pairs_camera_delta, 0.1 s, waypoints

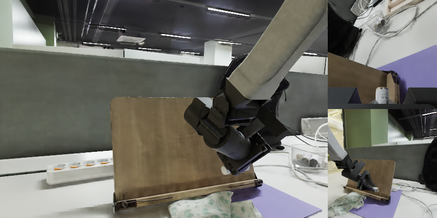R 190 145 550, 63 36 68, 35 65 -67, 20. Camera 281, 3 -99 -10

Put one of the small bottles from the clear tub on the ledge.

position x=-8 y=+25 z=+17 rotation rx=+1.7 ry=+2.6 rz=+0.2 grip=-10
